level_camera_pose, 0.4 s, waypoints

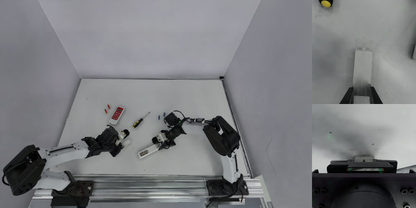R 20 950 342, -66 67 -33, 44 -1 -90, 35. L -201 922 331, 36 88 32, 69 -1 -73, 23. Camera 964, 0 83 56, 100 0 0
R505737335434567467544499410035 L450731333536588532569499427023

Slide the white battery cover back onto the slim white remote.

R505737335434567467544499410000 L461726325540586531562499422016
